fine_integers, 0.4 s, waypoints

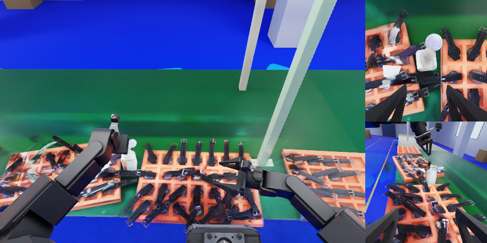R 433 -65 211, 29 95 -14, 95 -27 13, 77. L 546 312 207, 47 -1 -88, -3 -100 0, 54. Camera -8 48 917, 70 2 -71, 2 -100 -1
43256,-6491,21093,-14899,-12645,-14234,7700,54554,31161,20712,30442,-476,7524,5360

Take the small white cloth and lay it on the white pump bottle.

done
